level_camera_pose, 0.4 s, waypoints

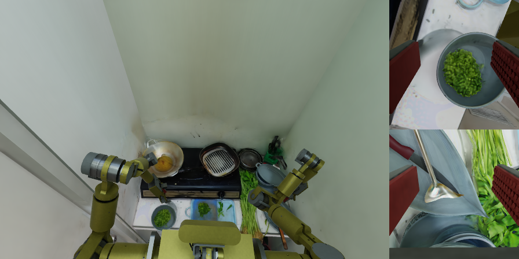R 501 1128 420, -24 97 -9, -93 -20 31, 61. L -181 1141 436, 28 96 -6, 31 -15 -94, 60. Camera 1361, 0 76 65, 100 0 0
R625782355476597491407480531061 L455785359528596494531485406060

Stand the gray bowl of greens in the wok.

R625782355476597491407480530062 L439800352522597489573476436062
